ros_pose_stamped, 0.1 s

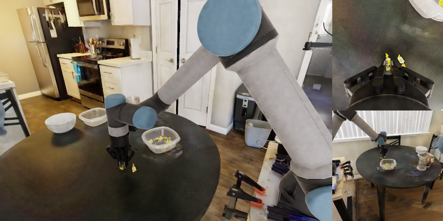R 627 188 35, 1 0 -100, -93 -37 -1, 12. Camera 129 582 551, 52 -75 -41, -82 -57 -1
pose: {position: {x: 0.6273, y: 0.1882, z: 0.0351}, orientation: {x: -0.827, y: 0.563, z: -0.001, w: 0.004}}
gripper: {position: 0.0124}

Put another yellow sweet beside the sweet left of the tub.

pose: {position: {x: 0.6254, y: 0.1878, z: 0.0263}, orientation: {x: -0.827, y: 0.563, z: 0.002, w: 0.002}}
gripper: {position: 0.0030}
